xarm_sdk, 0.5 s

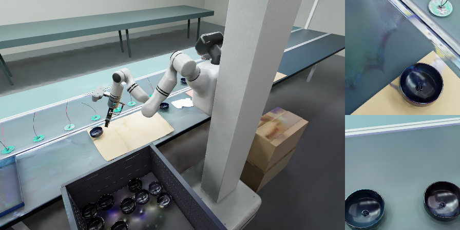R 411 -327 71, 63 -12 -76, -18 -98 1, 26. L 269 544 89, 24 31 -92, 79 -61 0, 26. Camera -635 742 790, 64 -47 -60, -59 -81 0
right.set_servo_cartesian([410.8, -326.9, 71.4, 179.4, -40.3, -9.9])
right.set_gripper_position(347)
left.set_servo_cartesian([268.6, 543.8, 88.9, -180.0, -23.0, 52.6])
left.set_gripper_position(345)

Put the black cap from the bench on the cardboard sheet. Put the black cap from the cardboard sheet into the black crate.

right.set_servo_cartesian([410.9, -325.9, 70.6, 179.6, -40.2, -10.0])
right.set_gripper_position(336)
left.set_servo_cartesian([264.4, 554.3, 82.1, -180.1, -20.7, 58.6])
left.set_gripper_position(342)
